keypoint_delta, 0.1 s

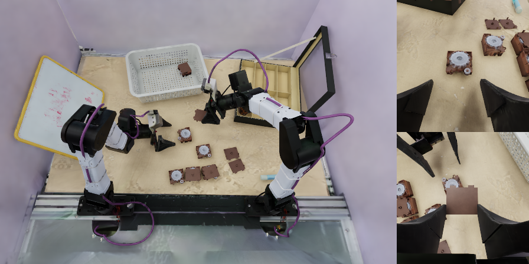R 63 846 519, -84 54 8, 19 15 97, 56. L -72 934 474, 96 20 20, 21 -4 -98, 86. Camera 975, 4 89 46, 100 -4 0

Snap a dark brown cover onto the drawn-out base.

R504516505524516493486494414 L502509502499503495499495505
